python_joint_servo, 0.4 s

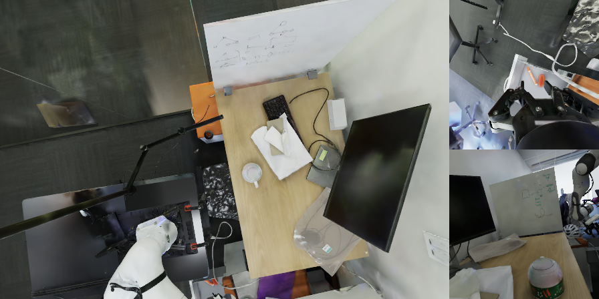R joints -42 75 -27 -92 11 149 5, 136 -549 -105, -43 3 -90, 85 36 -39, 57. Camera 401 348 1142, 0 4 -100, 99 -17 -1
arm.servo_j([-0.742, 1.312, -0.463, -1.606, 0.186, 2.595, 0.079])
arm.gripper.move(0.057)

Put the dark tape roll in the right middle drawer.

arm.servo_j([-0.203, 1.040, -0.636, -2.045, -0.009, 2.537, 0.169])
